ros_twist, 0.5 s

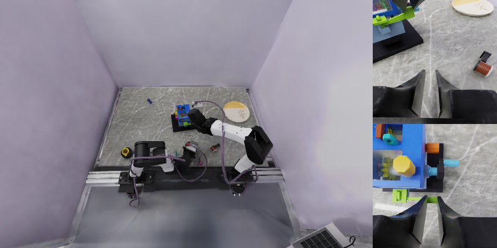R 326 -59 130, 78 11 -61, 14 -99 1, 19. L 186 -50 73, 90 -42 -8, -42 -91 0, 19. Camera -196 22 937, 53 -3 -85, -2 -100 2

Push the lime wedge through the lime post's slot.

right_twist: {linear: {x: -0.002, y: 0.020, z: 0.000}, angular: {x: -0.01, y: 0.00, z: 0.00}}
right_gripper: {position: 0.000}
left_twist: {linear: {x: 0.000, y: 0.000, z: 0.000}, angular: {x: 0.00, y: 0.00, z: 0.00}}
left_gripper: {position: 0.019}
